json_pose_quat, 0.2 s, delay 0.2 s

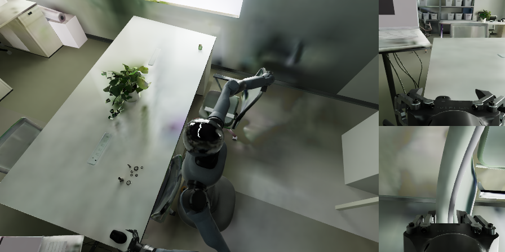R -333 -985 199, -13 -64 -76, 99 -9 -9, 38. L 367 493 125, 94 -5 -34, -5 -100 0, 101. Camera -28 362 1448, 15 -49 -86, -96 -29 0
{"right": {"position": [-0.333, -0.985, 0.199], "rotation": [0.199, 0.683, 0.643, -0.282], "gripper": 0.038}, "left": {"position": [0.367, 0.493, 0.125], "rotation": [0.015, 0.818, -0.023, 0.575], "gripper": 0.101}}

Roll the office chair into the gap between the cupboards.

{"right": {"position": [-0.267, -1.010, 0.196], "rotation": [0.208, 0.674, 0.654, -0.272], "gripper": 0.036}}
